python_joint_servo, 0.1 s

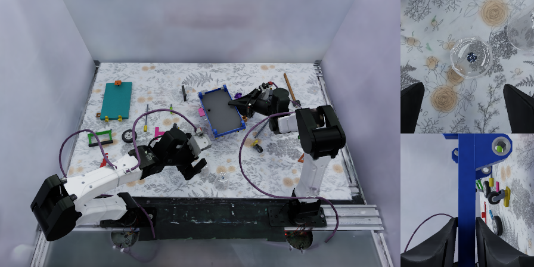R joints 9 113 50 51 -48 82, 420 -90 126, 54 83 -15, -8 -12 -99, 18. L joints -50 62 38 -19 10 9, 173 62 106, 34 -65 -68, -89 -45 -1, 74. Camera -194 36 937, 50 1 -86, 0 -100 -1
right.servo_j([0.152, 1.974, 0.878, 0.893, -0.841, 1.431])
right.gripper.move(0.018)
left.servo_j([-0.879, 1.084, 0.660, -0.335, 0.167, 0.166])
left.gripper.move(0.074)

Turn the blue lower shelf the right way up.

right.gripper.move(0.000)
left.servo_j([-0.876, 1.085, 0.662, -0.335, 0.190, 0.170])
